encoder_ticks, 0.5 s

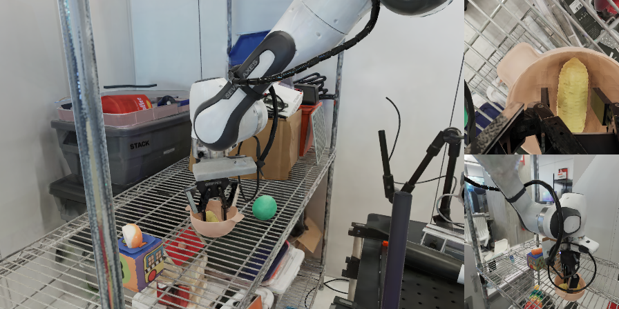R joints -4 55 -3 -86 3 139 37, 692 -78 35, -2 0 -100, 71 71 -2, 49. Camera 305 617 469, 41 -85 -31, -90 -44 0
2002,2670,2018,1072,2080,3632,2472,49

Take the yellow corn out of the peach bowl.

1998,2693,2020,1088,2085,3650,2473,8
